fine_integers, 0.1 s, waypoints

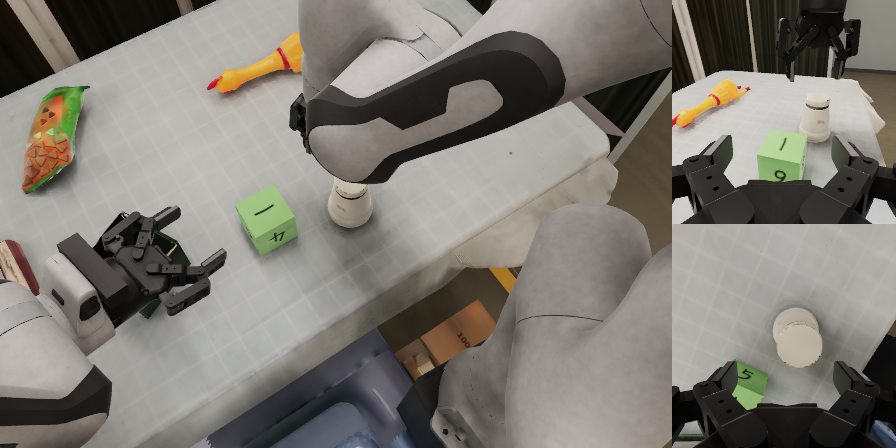R 367 -206 151, 1 1 -100, -87 -50 -2, 85. L 352 14 157, 32 -91 -26, -94 -33 -1, 85. Camera -6 -9 826, 38 -20 -90, -47 -88 -1
36655,-20610,15051,-27094,15622,-99,8467,35180,1397,15651,16777,-11944,12882,8482

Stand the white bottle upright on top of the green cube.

36007,-21808,14390,-26204,17389,28,8454,35206,1351,15674,16781,-11944,12881,8500
